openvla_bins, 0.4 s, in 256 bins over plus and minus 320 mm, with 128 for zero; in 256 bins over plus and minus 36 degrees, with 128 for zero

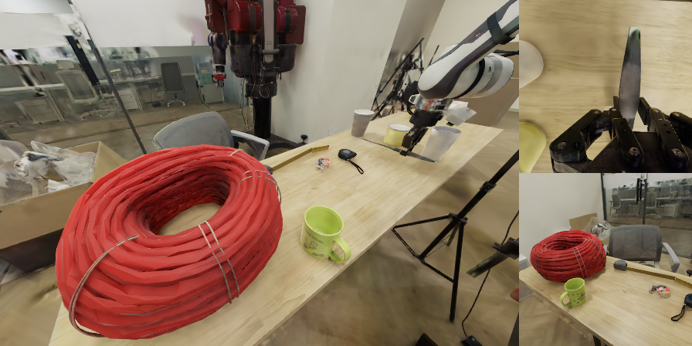R 589 -86 677, 2 81 58, -84 34 -43, 28. Camera 408, -4 -82 -58

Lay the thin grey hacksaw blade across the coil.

67 116 119 130 114 119 0
